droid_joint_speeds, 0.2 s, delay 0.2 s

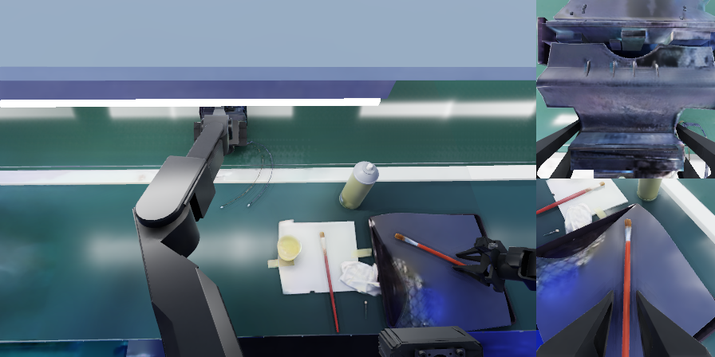R joints -70 83 113 -105 -52 23 6, 289 -336 70, 32 54 -78, 87 -50 0, 32. L joints 69 -21 -84 37 84 16 -47, 684 258 55, 44 1 -90, 0 -100 -1, 98. Camera 95 177 896, 47 -5 -88, -4 -100 4

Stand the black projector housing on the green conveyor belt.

[0.00, 0.00, 0.00, 0.00, 0.00, 0.00, 0.00, 0.67, 0.00, 0.00, 0.00, 0.00, 0.00, 0.00, 0.00, 0.00]
